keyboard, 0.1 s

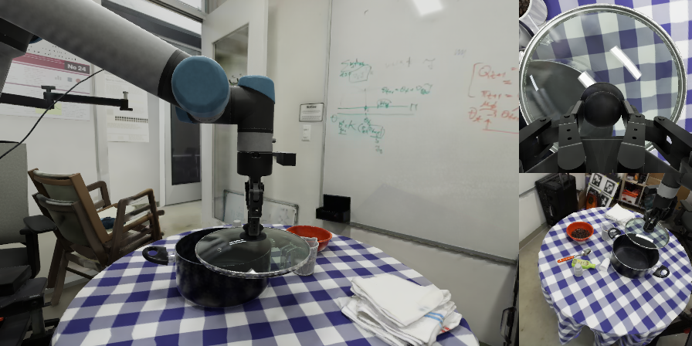R -9 175 531, 0 100 -1, 8 -1 -100, 43. Camera 369, 0 12 99, 100 -2 0

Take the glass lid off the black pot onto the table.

> d16 s21 x40
